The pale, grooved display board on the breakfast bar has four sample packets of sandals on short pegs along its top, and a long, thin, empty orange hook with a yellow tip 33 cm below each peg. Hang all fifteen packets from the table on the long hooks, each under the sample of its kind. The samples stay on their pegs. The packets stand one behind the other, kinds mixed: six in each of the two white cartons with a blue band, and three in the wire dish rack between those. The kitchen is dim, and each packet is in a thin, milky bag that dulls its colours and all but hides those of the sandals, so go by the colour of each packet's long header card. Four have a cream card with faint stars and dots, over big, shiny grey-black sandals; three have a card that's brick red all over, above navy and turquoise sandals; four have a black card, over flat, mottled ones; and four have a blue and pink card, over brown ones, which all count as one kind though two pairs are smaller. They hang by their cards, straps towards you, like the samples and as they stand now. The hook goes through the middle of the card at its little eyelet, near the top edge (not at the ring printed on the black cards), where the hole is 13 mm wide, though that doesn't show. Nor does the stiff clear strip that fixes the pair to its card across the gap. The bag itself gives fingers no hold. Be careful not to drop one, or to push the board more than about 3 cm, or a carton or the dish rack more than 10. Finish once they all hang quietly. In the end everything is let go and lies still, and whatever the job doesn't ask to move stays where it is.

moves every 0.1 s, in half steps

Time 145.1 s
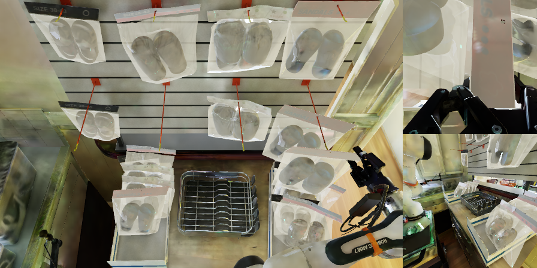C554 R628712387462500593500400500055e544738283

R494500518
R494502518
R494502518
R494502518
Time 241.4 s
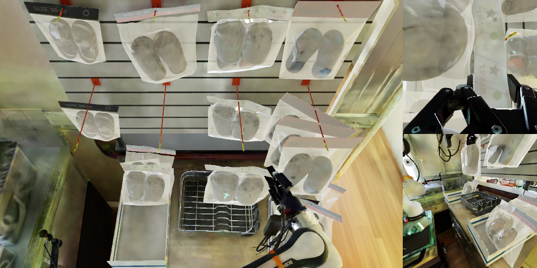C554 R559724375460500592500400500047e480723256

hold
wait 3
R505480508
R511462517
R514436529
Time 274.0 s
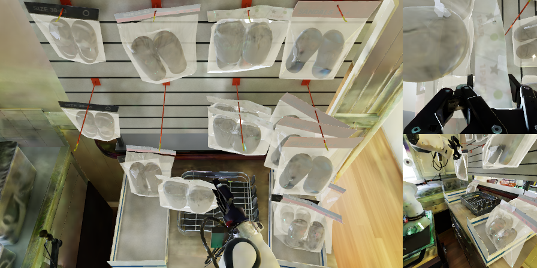C554 R516737370455504589500400505047e496735205

R578422515512498500490
R582420517512498500490
R586420517511500498490
R598420517511500498490
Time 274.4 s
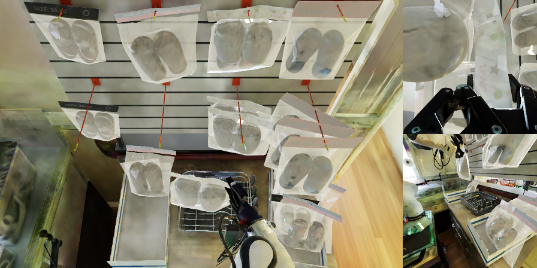C554 R527735371457504590501400505047e498732209

R582422515511500498490
R585422515511500498490
R591422517511500495490
R597422515511500495490
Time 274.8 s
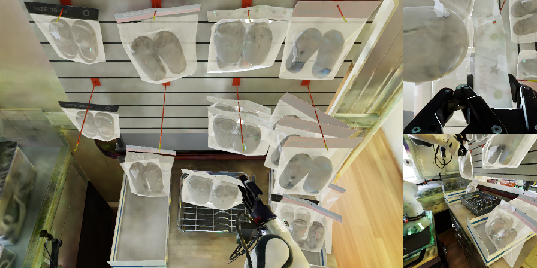C554 R538734372458504591502400505047e500730214

R584424514511500495490
R578426515511500495490
R568428514511498495490
R563428510510498494490
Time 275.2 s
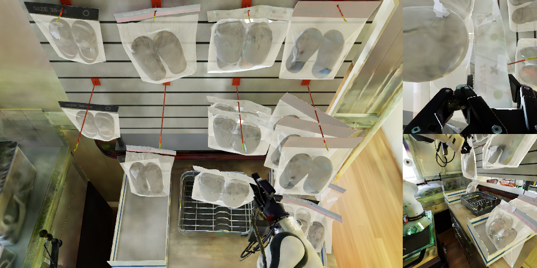C554 R548733373460503591503400505047e502727219

R557430509510498494490
R549430507510498494490
R542430507511498495490
R538432504511498495490
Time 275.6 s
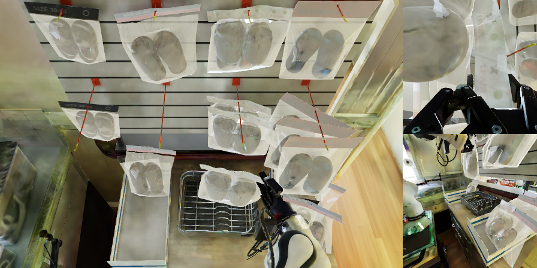C554 R554732374461504592503400505047e503726222

R535432504511496495490
R534432502513496494490
R534432502512498493490
R530434503512498493490
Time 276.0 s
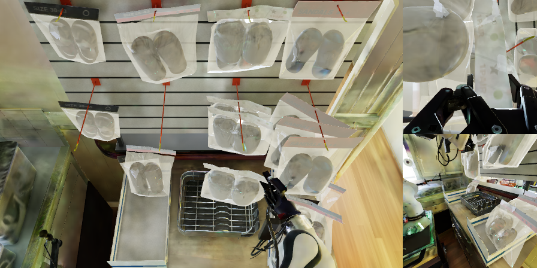C554 R557731374461504592503400505047e504725224

R523434502512496493490
R517436501512496493490
R516436499512496493490
R514436500512496493490
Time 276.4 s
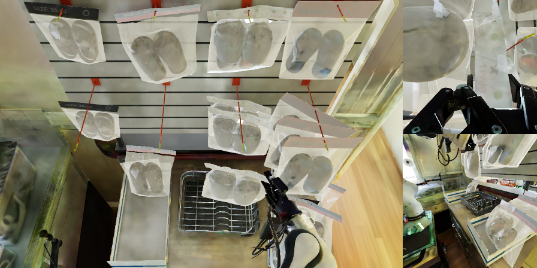C554 R558731375461504592503400505047e505725225

R514436500512496493490
R514442500510498494490
R511454503508500495490
R507470503508500497490
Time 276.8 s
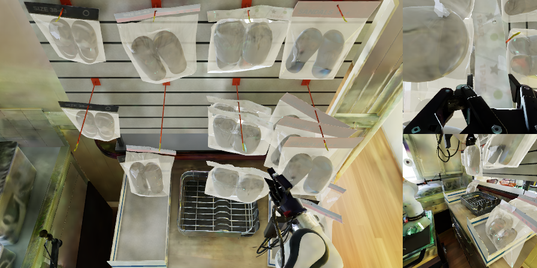C554 R559725374460502591500400502047e504724226

R500484504
R498494504
hold
hold
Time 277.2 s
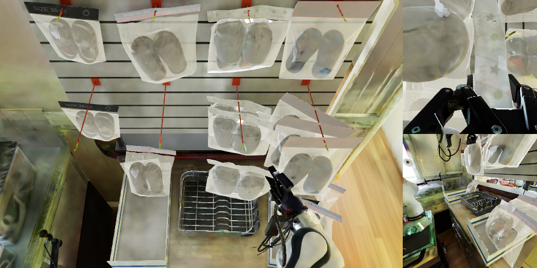C554 R560723375459500591500400500047e505724227

hold
R498500497
R498502497
R498502497
R498502497
R498502497
R498502497
R498502497
R498502497
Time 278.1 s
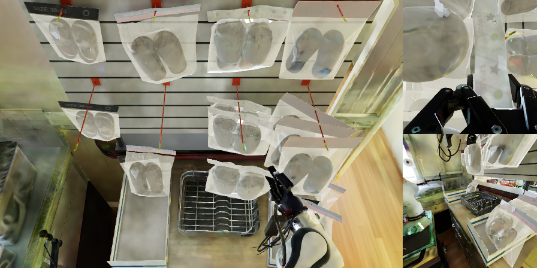C554 R560723375459500591500400500047e504724227

R498500497
R498498497
hold
hold
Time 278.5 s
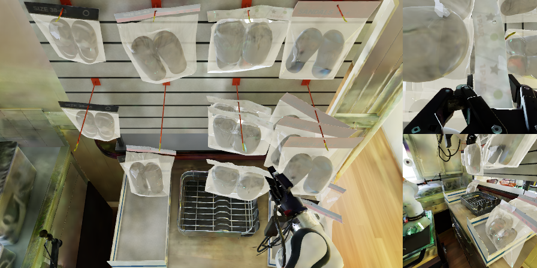C554 R559723375459500591500400500047e504724227

hold
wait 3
R505482508
R507464515
R511438526
